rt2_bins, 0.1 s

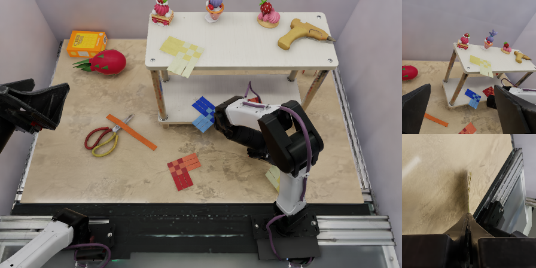R 189 -294 77, -9 -80 -59, -45 -50 74, 1. L 176 222 521, 93 -36 9, -37 -86 34, 86. Camera -159 -32 956, 46 -4 -89, -6 -100 1

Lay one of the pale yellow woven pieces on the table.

0 127 127 128 127 129 127 216 128 128 128 128 128 128 0
